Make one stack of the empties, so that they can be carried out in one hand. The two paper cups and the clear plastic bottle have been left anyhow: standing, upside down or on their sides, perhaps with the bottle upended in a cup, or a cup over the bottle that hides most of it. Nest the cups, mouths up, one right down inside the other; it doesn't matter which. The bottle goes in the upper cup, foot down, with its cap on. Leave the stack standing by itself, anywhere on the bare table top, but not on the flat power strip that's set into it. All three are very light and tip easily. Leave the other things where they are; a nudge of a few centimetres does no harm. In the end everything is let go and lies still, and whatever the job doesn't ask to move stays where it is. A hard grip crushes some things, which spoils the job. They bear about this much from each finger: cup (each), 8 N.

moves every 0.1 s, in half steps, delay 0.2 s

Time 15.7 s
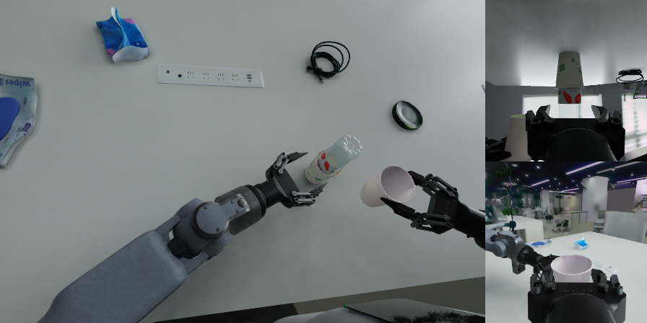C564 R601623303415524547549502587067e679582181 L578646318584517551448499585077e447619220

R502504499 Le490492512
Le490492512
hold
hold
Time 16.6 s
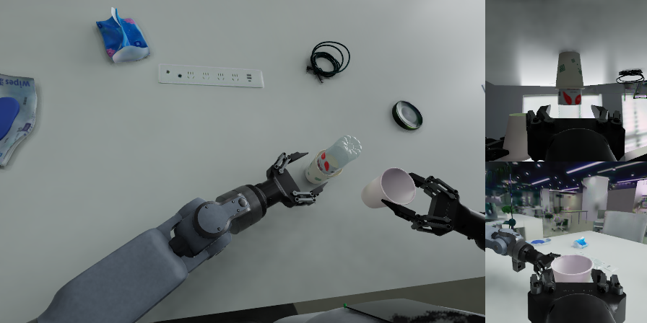C564 R602624302415524547549501587067e678582180 L581647320584516552448499585073e449620224

L544512529501500496495e529516545
L542512528501500498495
L533508522500500500495
L525506515500500500495
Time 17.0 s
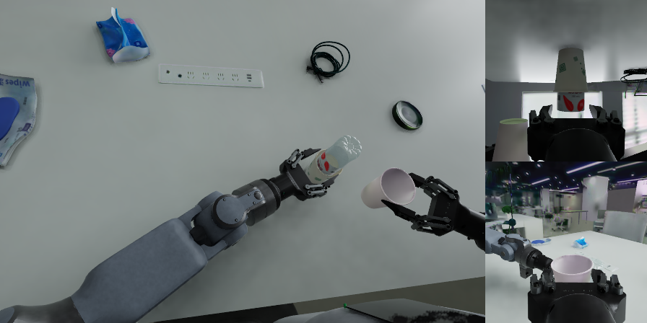C564 R602624302415524547549501587067e678582180 L589649324585513552448500585068e454623229

L514506510502500501495e503496528
L510504507500500500495e496490528
L505502505499500502495
L501502502499500502495
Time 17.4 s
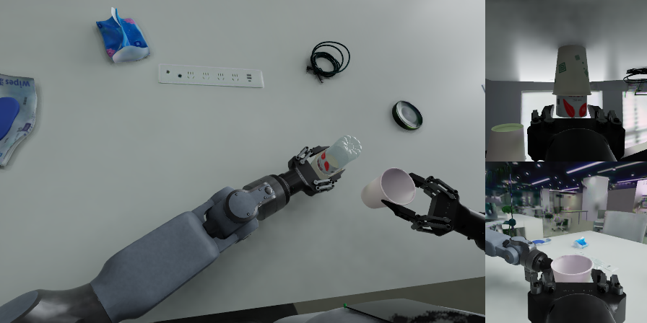C564 R602624302415524547549501587067e678582180 L593650327585513552448500585062e458625234

L502502499500500500495
L502500499500502500495
L502500499500502500495e493490519
L502500499500500500495e490488520
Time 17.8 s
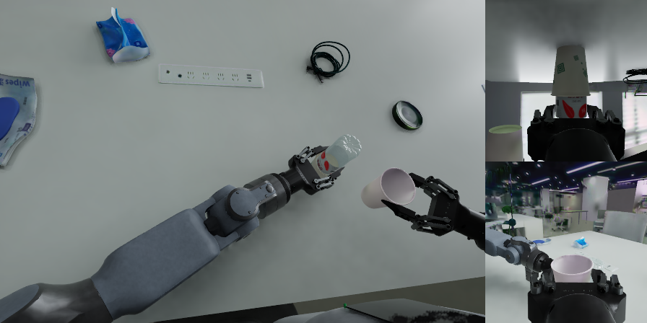C564 R602624302415524547549501587067e678582180 L593650328585513552448500585057e457624236

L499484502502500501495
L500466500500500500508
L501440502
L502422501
